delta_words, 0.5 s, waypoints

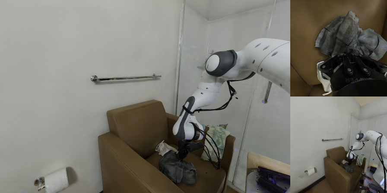R 246 621 689, -14 99 -9, -82 -17 -54, 10. Camera 400, 0 21 98, 100 0 0

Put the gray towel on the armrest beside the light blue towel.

R right 1 up 190 near 4 tipaway 0 close 9
